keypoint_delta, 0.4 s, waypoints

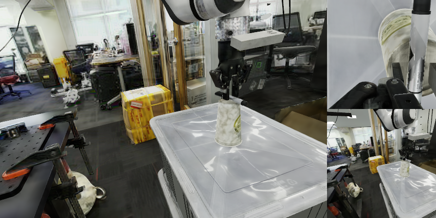R 191 197 531, 1 100 0, -94 1 -34, 32. Camera 361, -5 38 92, 99 12 0

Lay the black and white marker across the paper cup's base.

R503420486549501521444500483
